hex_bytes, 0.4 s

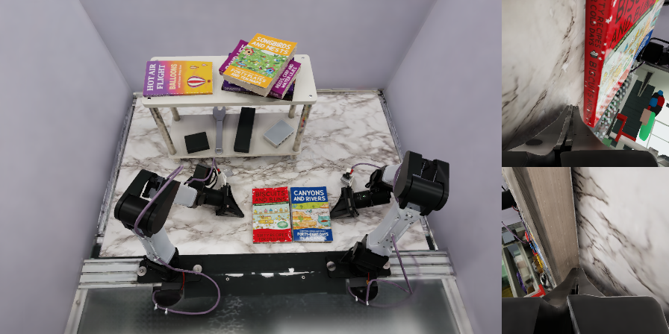R 291 933 328, -86 50 1, 50 86 -1, 0. L -31 931 333, 86 52 0, 52 -86 2, 0. Camera 945, 0 87 49, 100 0 0

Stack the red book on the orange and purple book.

800800800800800800FFF8018037FD7F980F802FFF
